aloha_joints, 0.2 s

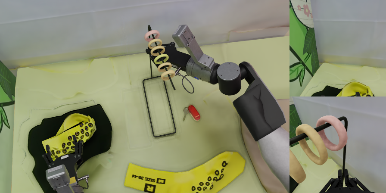R joints 36 24 -36 -74 34 23 27, 606 -12 167, 58 74 -35, 76 -64 -10, 4. L joints 41 29 15 -131 -21 6 41, 357 266 144, 93 22 -29, 22 -97 -1, 69. Camera 141 59 1091, 33 -4 -94, -12 -99 0
[0.707, 0.504, 0.268, -2.290, -0.370, 0.112, 0.722, 0.98, 0.620, 0.427, -0.623, -1.292, 0.586, 0.404, 0.479, 0.06]

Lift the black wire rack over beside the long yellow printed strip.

[0.707, 0.504, 0.268, -2.290, -0.370, 0.112, 0.722, 1.00, 0.618, 0.424, -0.627, -1.281, 0.583, 0.391, 0.486, 0.00]
